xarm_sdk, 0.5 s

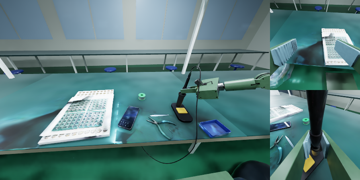R 534 -349 120, 66 58 -48, 67 -74 3, 20. L 416 469 266, 78 1 -63, 1 -100 0, 86. Base. Head -6 30. Camera 129 -7 387, 85 -11 -52, -12 -99 0
right.set_servo_cartesian([534.2, -348.9, 120.0, 176.2, -61.5, 45.3])
right.set_gripper_position(198)
left.set_servo_cartesian([416.0, 468.8, 266.1, 179.8, -51.1, 0.7])
left.set_gripper_position(848)
base.move(0.0, 0.0, 0.0)
head.move(-5.8, 30.0)

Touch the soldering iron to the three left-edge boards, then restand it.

right.set_servo_cartesian([535.6, -348.5, 138.1, 180.2, -59.7, 42.0])
right.set_gripper_position(0)
left.set_servo_cartesian([415.9, 468.8, 266.0, 180.0, -51.1, 0.6])
left.set_gripper_position(841)
head.move(-5.8, 29.9)
